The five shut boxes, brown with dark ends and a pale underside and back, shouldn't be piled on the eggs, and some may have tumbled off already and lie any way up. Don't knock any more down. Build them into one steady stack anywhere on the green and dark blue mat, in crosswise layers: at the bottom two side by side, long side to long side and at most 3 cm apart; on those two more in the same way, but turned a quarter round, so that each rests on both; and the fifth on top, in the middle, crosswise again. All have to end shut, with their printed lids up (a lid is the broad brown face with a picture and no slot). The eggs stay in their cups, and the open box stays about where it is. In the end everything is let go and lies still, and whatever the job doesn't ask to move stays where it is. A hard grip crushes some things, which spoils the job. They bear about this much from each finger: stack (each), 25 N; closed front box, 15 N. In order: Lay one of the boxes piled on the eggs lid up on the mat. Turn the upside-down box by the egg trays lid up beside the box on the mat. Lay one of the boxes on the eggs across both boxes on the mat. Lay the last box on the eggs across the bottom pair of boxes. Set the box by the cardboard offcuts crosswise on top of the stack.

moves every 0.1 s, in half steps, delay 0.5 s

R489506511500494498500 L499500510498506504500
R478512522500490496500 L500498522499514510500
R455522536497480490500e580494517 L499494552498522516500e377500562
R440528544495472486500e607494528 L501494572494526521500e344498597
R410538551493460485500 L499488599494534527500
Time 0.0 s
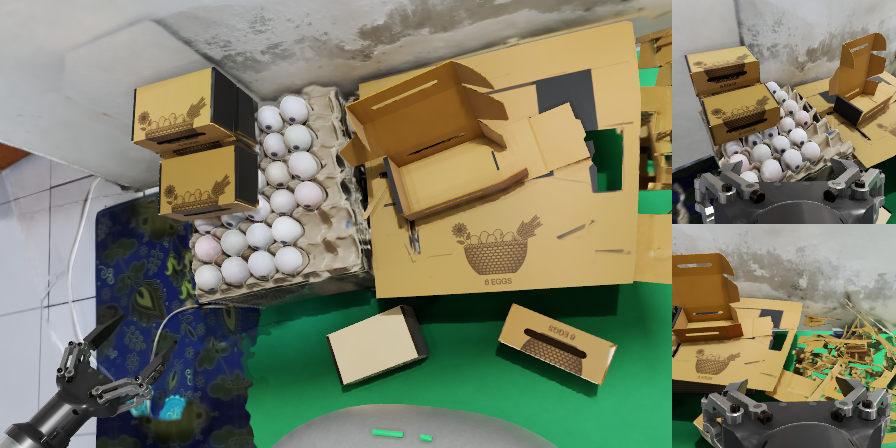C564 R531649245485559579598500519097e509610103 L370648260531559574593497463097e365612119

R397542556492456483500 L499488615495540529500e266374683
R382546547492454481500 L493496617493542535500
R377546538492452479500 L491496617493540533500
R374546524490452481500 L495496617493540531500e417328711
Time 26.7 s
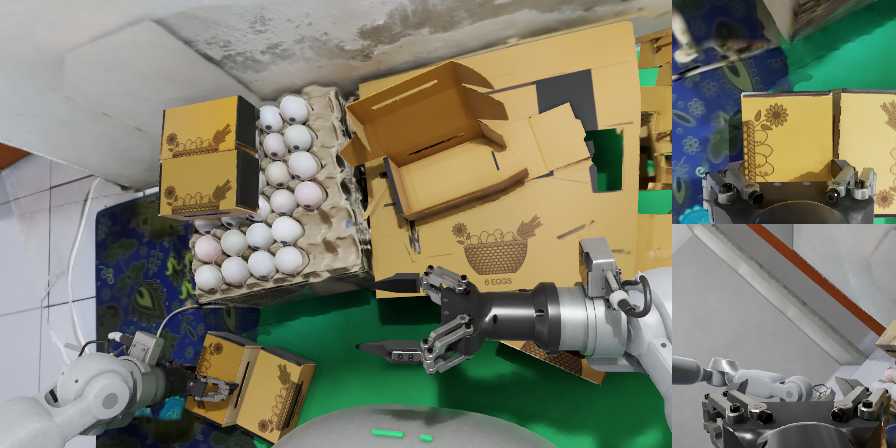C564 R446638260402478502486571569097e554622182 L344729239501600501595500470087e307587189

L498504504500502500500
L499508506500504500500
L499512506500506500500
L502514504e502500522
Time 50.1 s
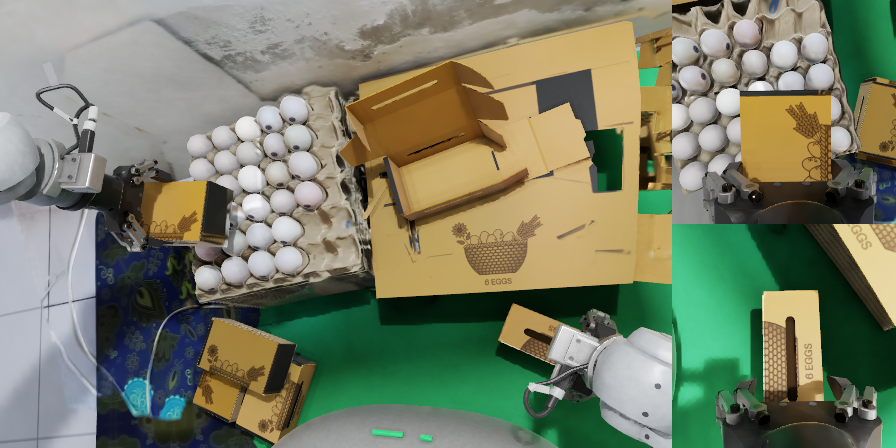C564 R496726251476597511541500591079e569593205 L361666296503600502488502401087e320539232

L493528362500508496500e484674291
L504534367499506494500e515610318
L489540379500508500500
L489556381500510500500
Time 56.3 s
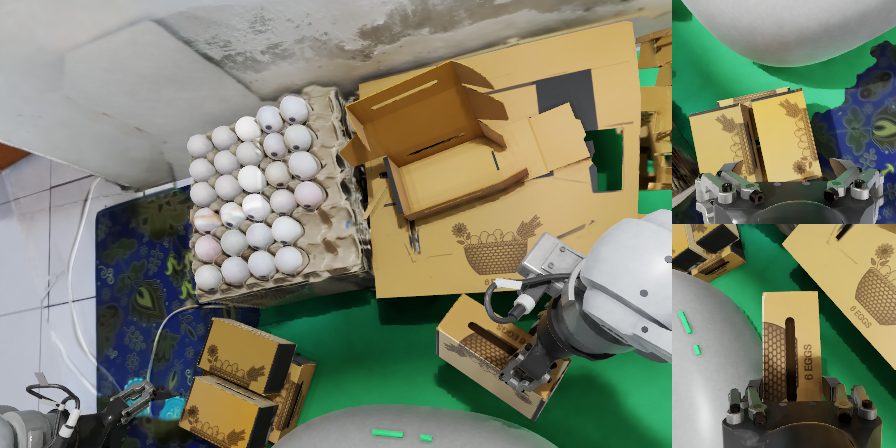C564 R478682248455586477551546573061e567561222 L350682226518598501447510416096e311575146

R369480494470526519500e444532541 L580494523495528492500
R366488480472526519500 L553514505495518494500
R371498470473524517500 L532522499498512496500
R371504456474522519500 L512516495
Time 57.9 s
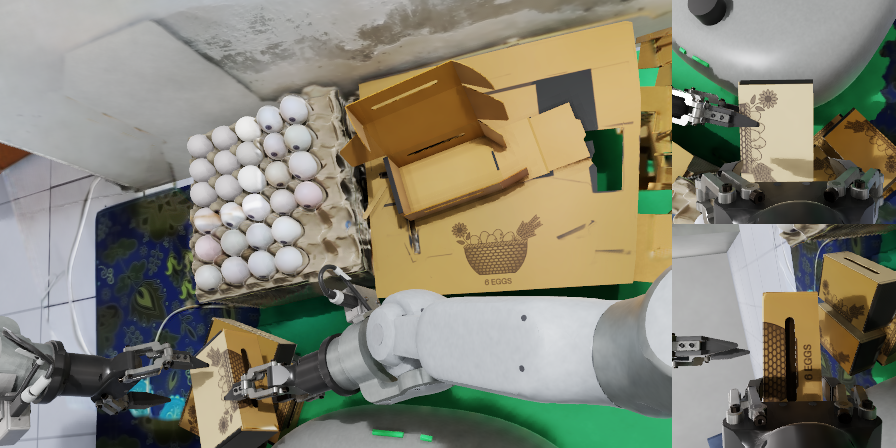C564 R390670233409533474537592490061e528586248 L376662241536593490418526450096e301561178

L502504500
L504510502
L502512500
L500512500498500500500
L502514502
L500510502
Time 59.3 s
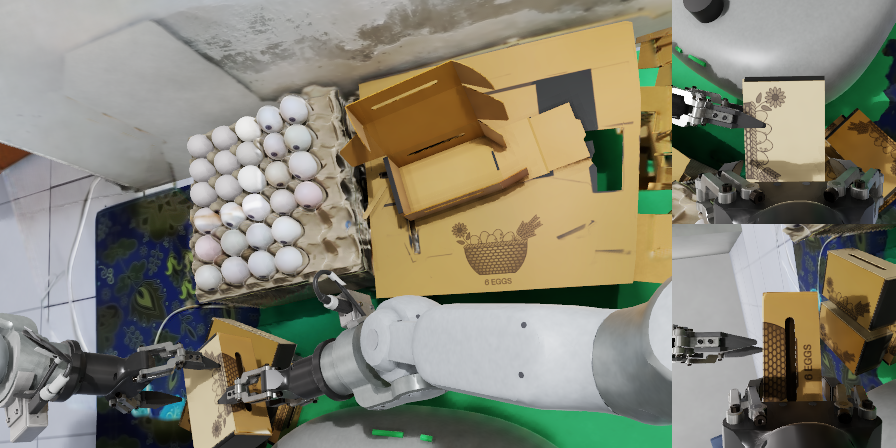C564 R389669233409533474536593490061e528588247 L378667240536592489417526450096e301560183

L502512500
L502514500
L502512500
L500506500
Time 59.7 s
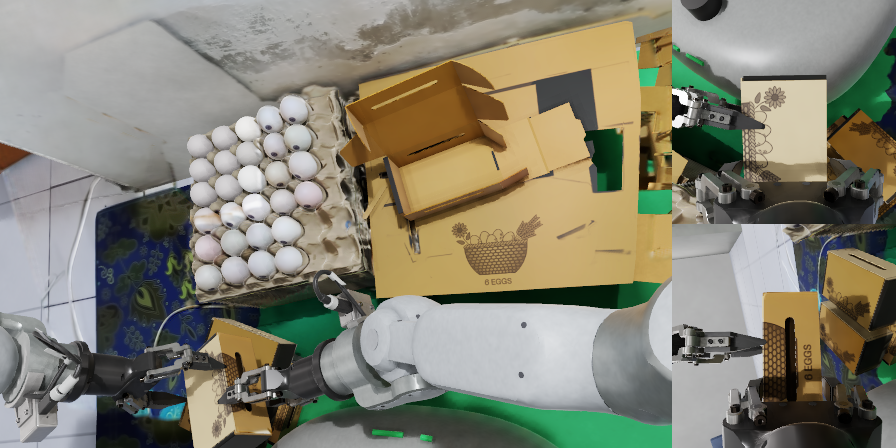C564 R389669233409533474536593490061e528588247 L379669240536592489417526450096e301560185

hold
hold
hold
L500500500500500500495
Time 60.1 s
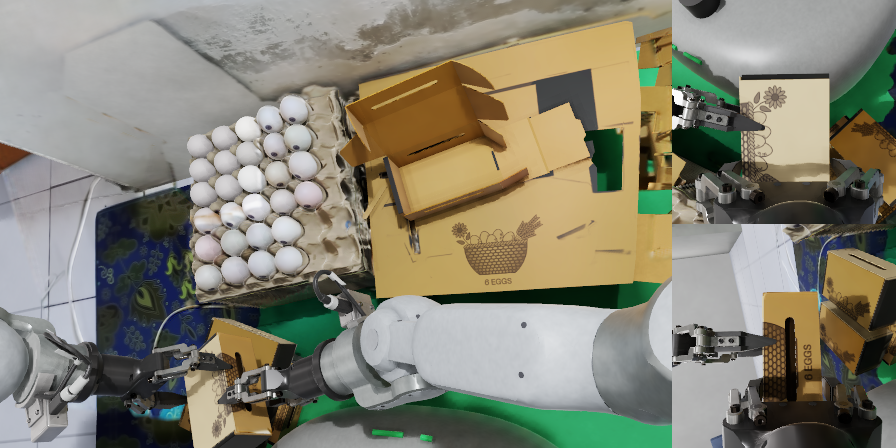C564 R389669233409533474536593490061e528588247 L380672240536592489417526450096e301559187

L500500500500500500495
L500500500500500500493
L500500500500500500493
L500500500500500500493
L498500500500500500493
L498500500500500500493
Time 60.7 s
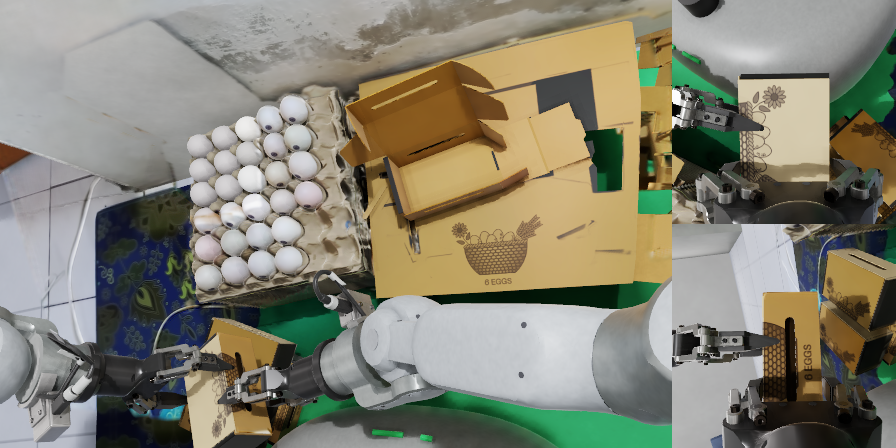C564 R389669233409533474536593490061e528588247 L380672240536592489417526450094e301559188

L498500500500500500495
L498500500500500500495
L498500500500500500506
hold
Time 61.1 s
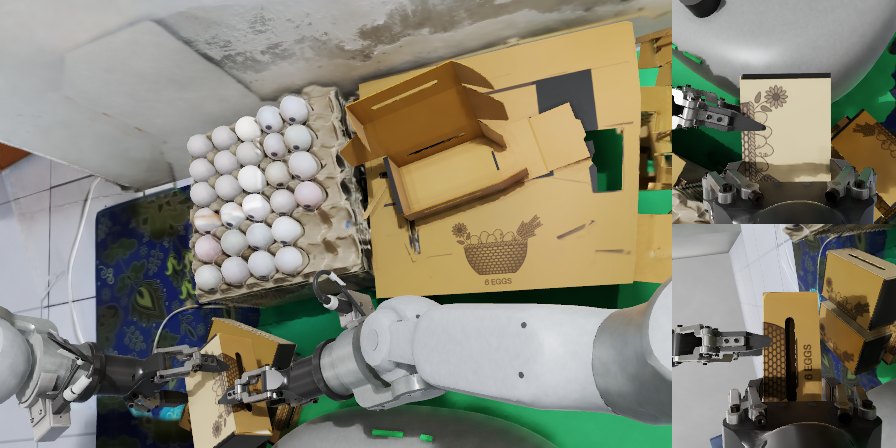C564 R389670233409533474536593490061e528588247 L380672240537592489418527450087e301559188

hold
hold
R500500500500500500537
R500500500500500500537
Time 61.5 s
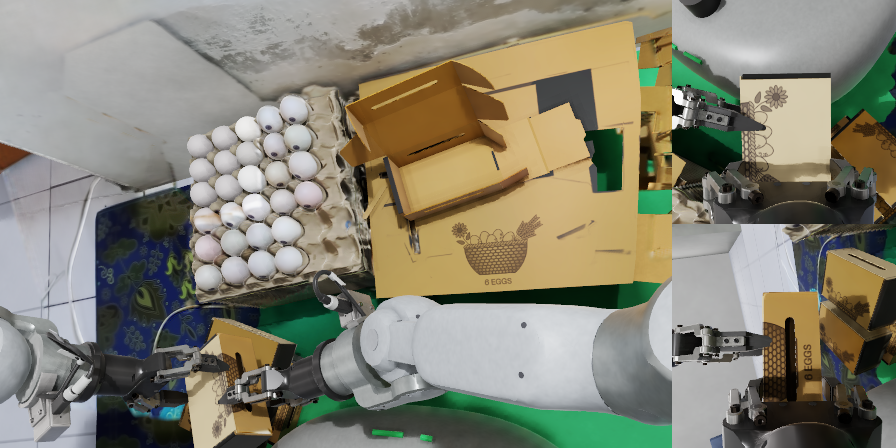C564 R389670233409533474536593490061e528588247 L380672240537592489417527450087e301559188

R502500500500500500528
R502500500500500500509 L504498500
R500502500 L504498500
R500500498 L504498500
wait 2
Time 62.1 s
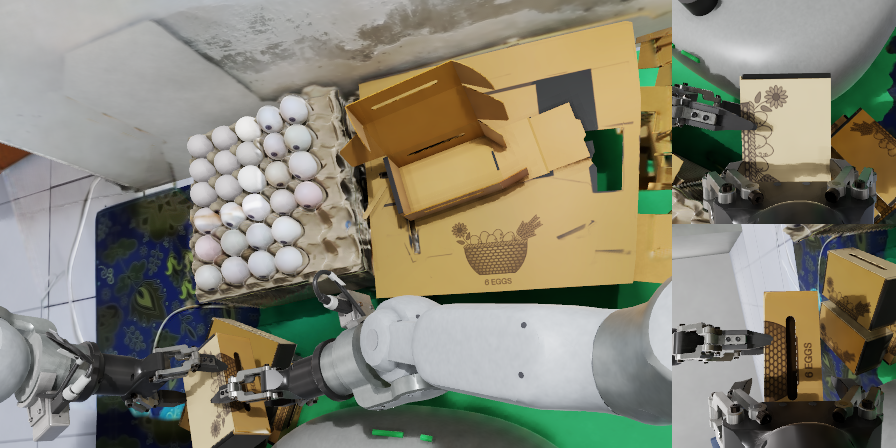C564 R389669233409533474536593490092e528588247 L379672240536593489417526450087e301559187

R518494504
R539488510
R558468519
R568454520
R558440517e566458476 L496504500500506502500
R545438512e558462475 L492508501503514506500
R529448507 L478520504507522509500
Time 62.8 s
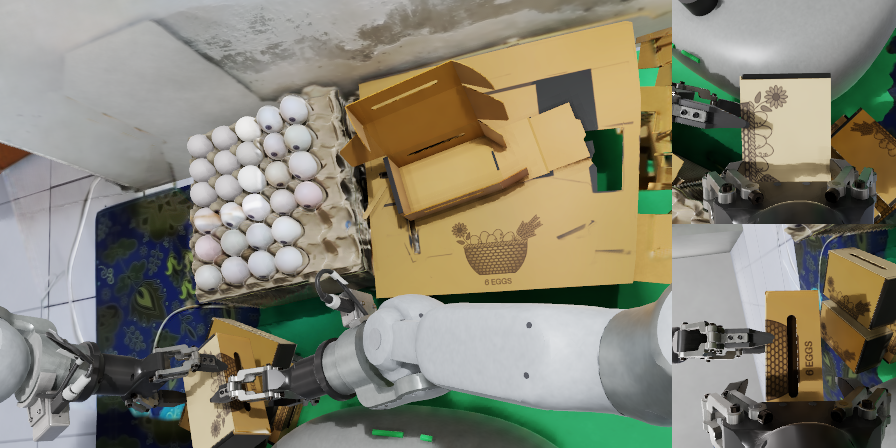C564 R392668234409532474536593490097e532585246 L379672240536593489417526450087e301559187

R521460508 L468528503509526509500
R512482501 L458538500509532513500
R504494502 L454542500509536515500
L456542500511540515500
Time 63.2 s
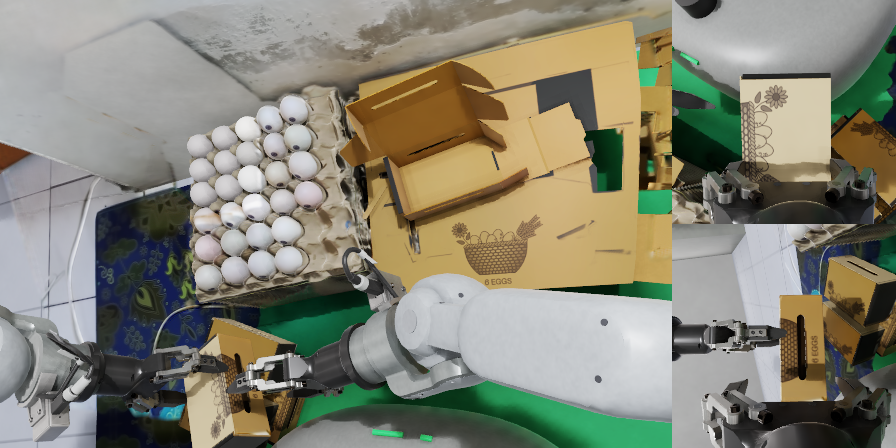C564 R404657237409533474536593490097e542578244 L379672240534593488415526454087e301559189

L454542500512540517500
Re493490507 L459542496512540517500
Re491488509 L464542497511540515500
L469542493509536513500
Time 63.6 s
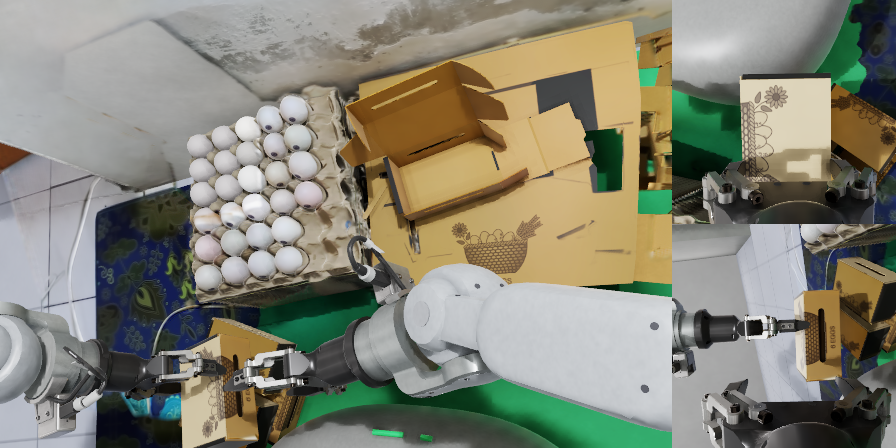C564 R406652238409532474536593490097e546574242 L372679241524597489405521477087e302558193

L473540494509534513500
L480538496507528511500
L488534497505522510500
L490530499505514506500
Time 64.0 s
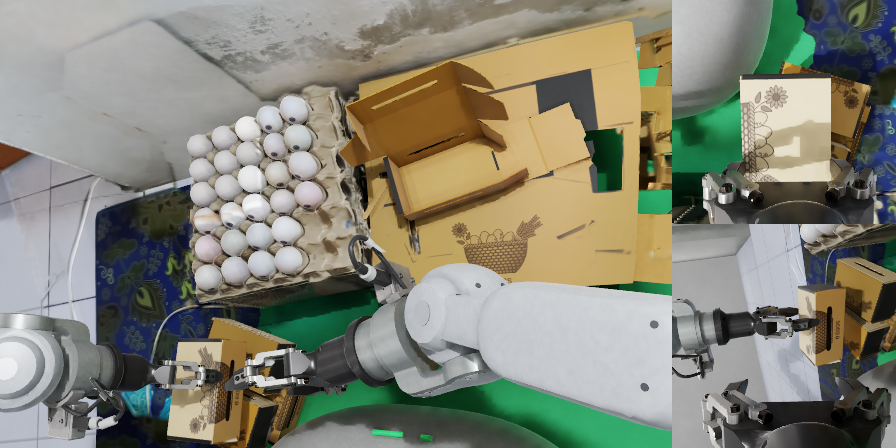C564 R406652239409532474536593490097e546573242 L364687242511599493401511505087e302558197

L494528499502506502500e506510520
Re493490507 L494518499
Re493492507 L497506506
L497500508
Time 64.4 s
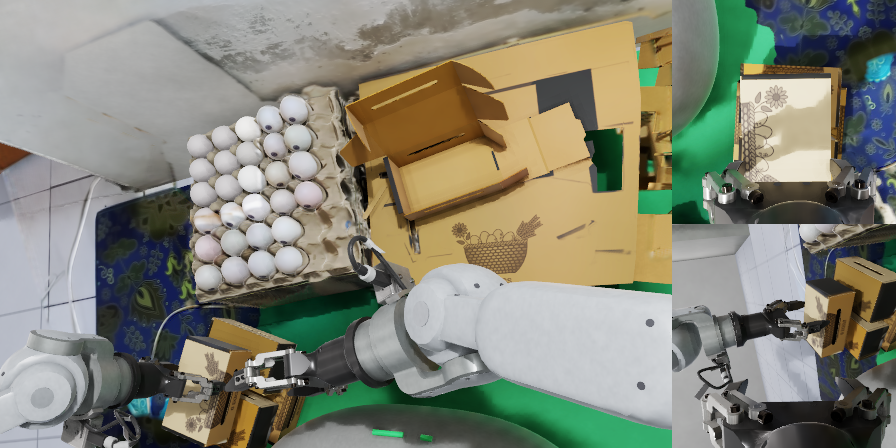C564 R406652238409533474536593490097e545572242 L360694241502600498404502528087e304558203

L496502504
L496502504
L496502504
hold
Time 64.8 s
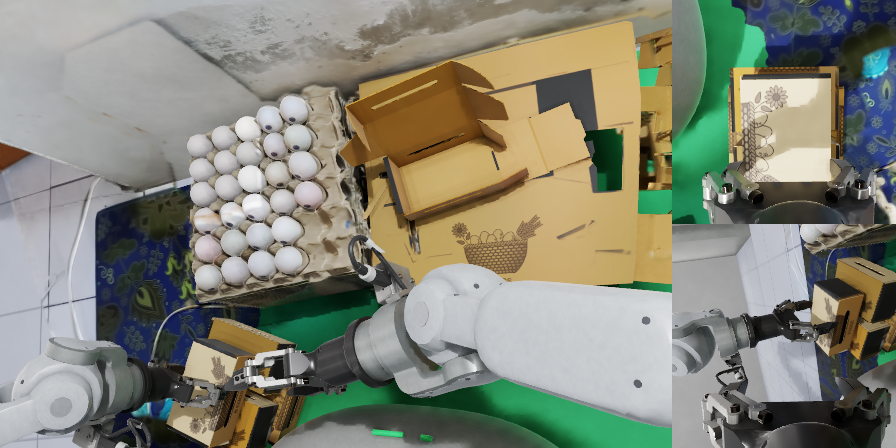C564 R406652238409532474536593490097e545571243 L359698240500600499405501532087e305559206

hold
hold
hold
hold
L500504500
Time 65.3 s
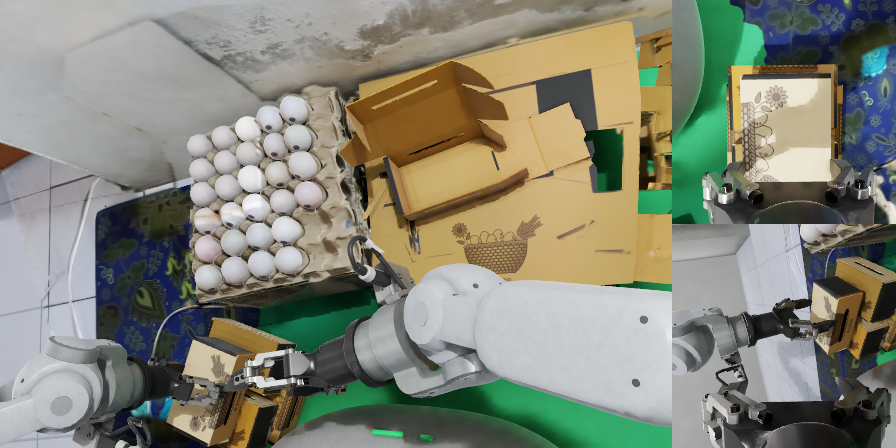C564 R406652238409533474536593490097e544571243 L359699240500600500405500532087e305559207

L500510498
L498512496
L498510496
L498510496
L500510496
L498512496
L498512496
L498510496
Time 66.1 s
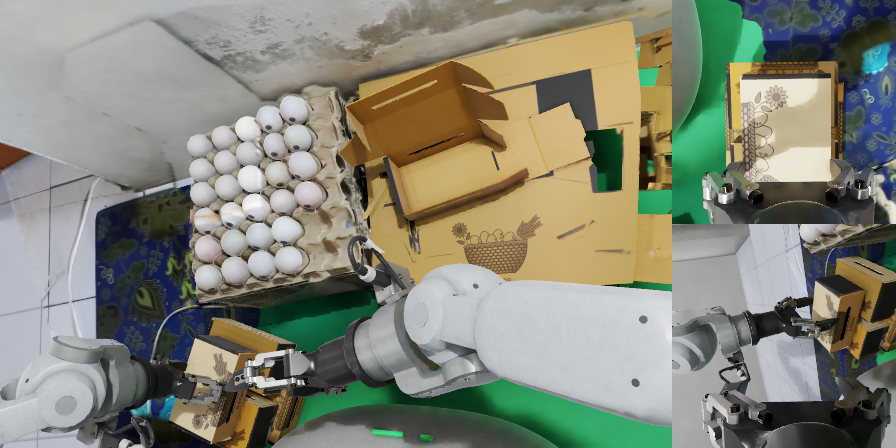C564 R406652238409533474536593490097e544571243 L359700241500600500405500532087e305560208

L500500500
L500500500
hold
L500498498
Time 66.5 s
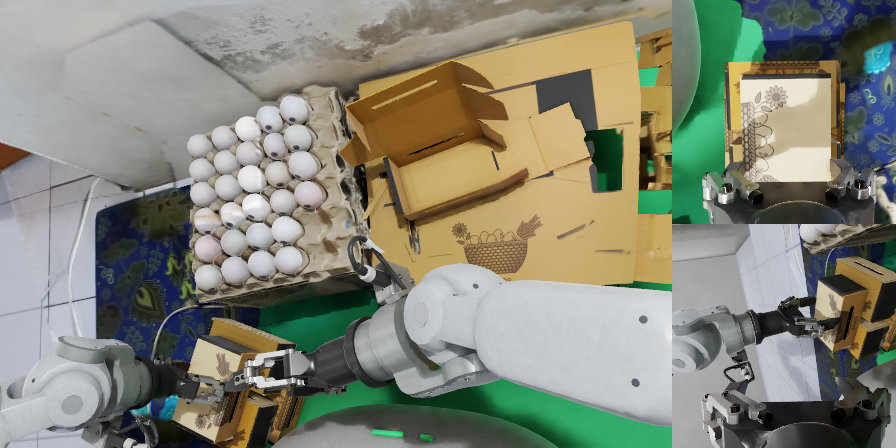C564 R406652238409533474536593490097e544571243 L359702241500600500405500532087e306560210

L498496498
hold
hold
hold
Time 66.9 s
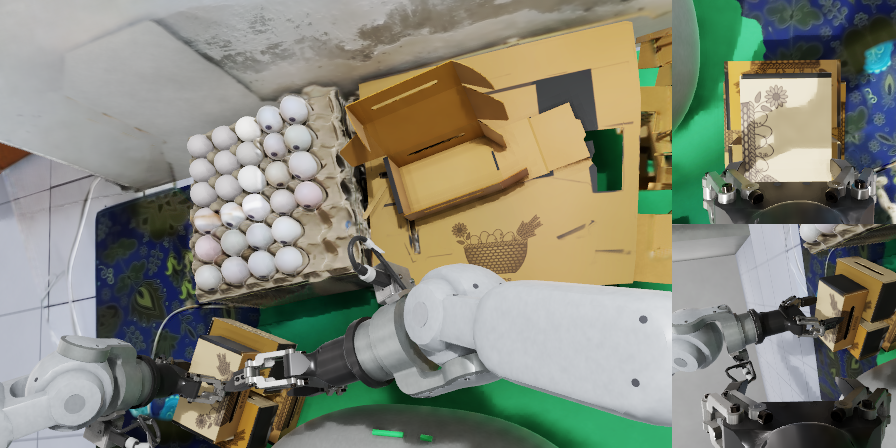C564 R406652238409533474536593490097e544571243 L359703241500600500405500532087e306560211

L500498498500500500514
L500500498500500500510
L500500498500500500508
hold
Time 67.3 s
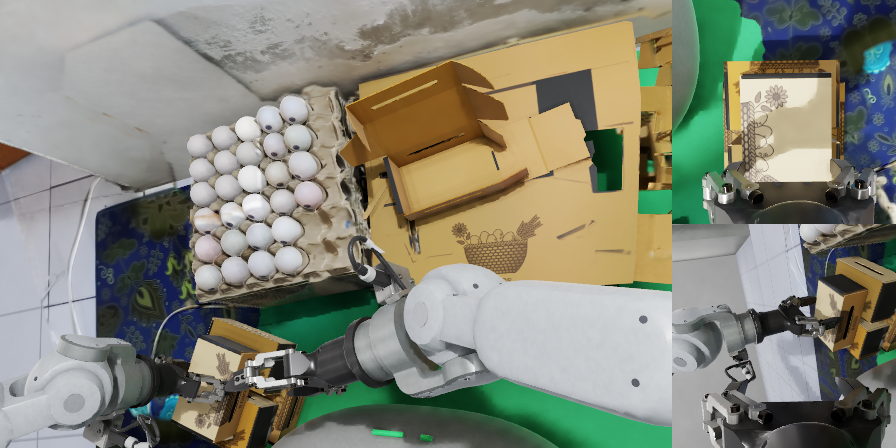C564 R406652238409533474536593490097e544571243 L359702241500600500405500532087e306560211

hold
hold
hold
L500482500
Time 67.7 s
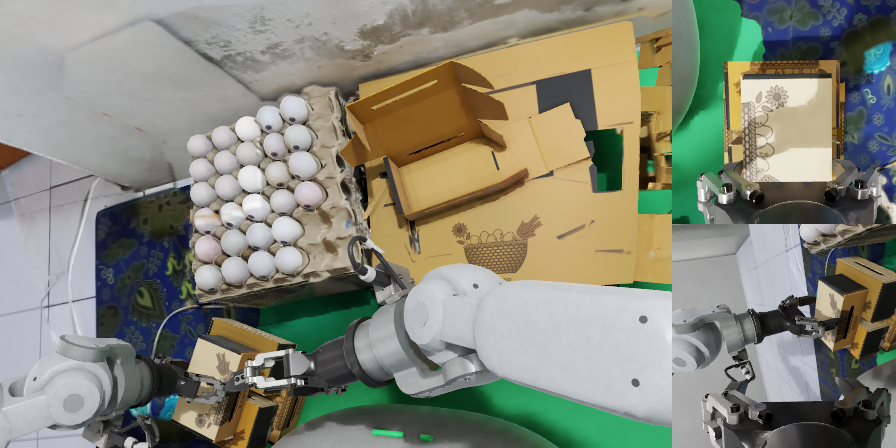C564 R406652238409533474536593490097e544571243 L359702241500600500405500532095e306560210

L500466500
L504444502
L505428506
L509416505
L509412505
L511434505506498497500
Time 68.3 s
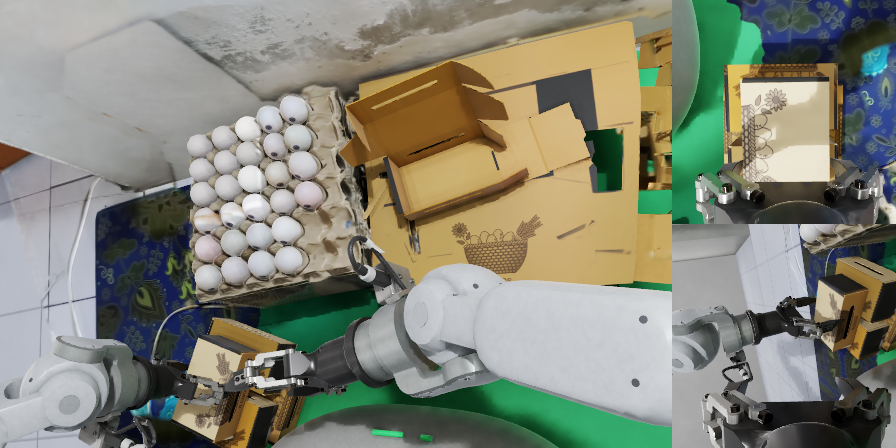C564 R406652238409533474536593490097e544571243 L358700240499600500405500532096e305560207

L506458501502502498500
L502458498
L502456504
L502456504e505442516
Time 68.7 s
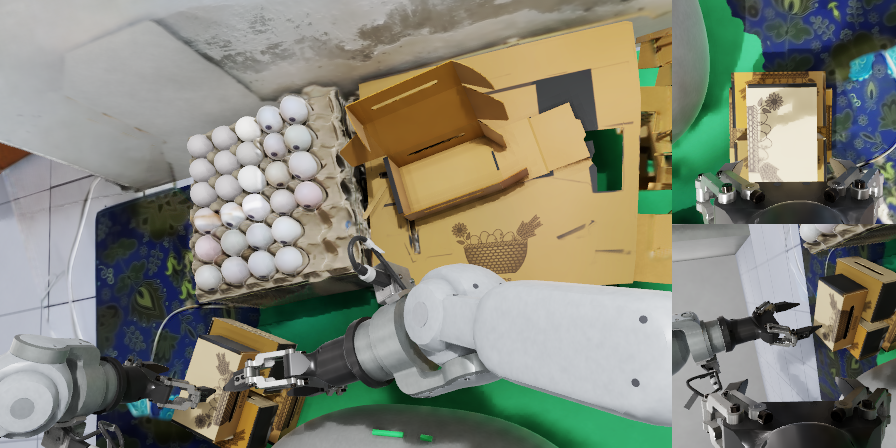C564 R406652238409533474536593490097e544571243 L358685240499600499405499532096e302558194

L504468504e504458518
L504482504e503476514
L504494502
hold
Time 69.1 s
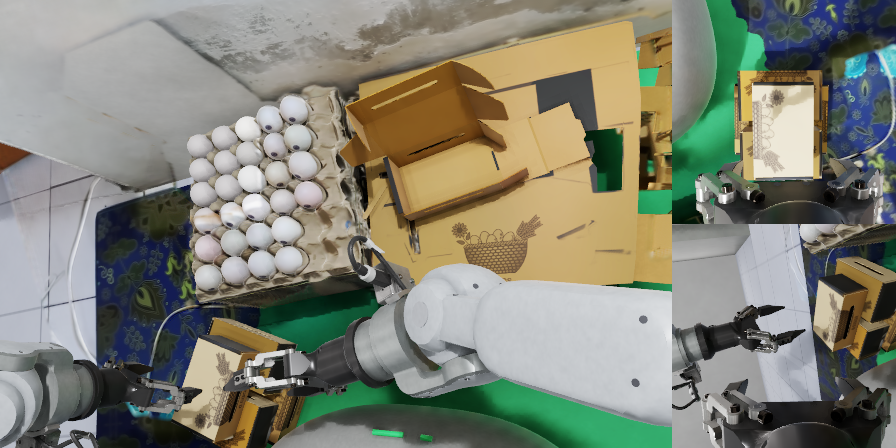C564 R406652238409533474536593490097e544571243 L358676240500600502405499531096e302553188

hold
hold
hold
hold
